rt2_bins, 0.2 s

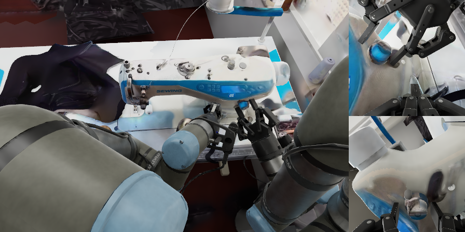R 429 -278 127, 93 31 19, 0 52 -85, 53. L 417 -201 83, 55 -54 -64, -67 18 -72, 0. Camera 81 3 764, 46 -8 -89, -9 -100 4

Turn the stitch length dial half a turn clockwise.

0 128 128 127 118 129 128 86 128 128 128 128 128 128 254
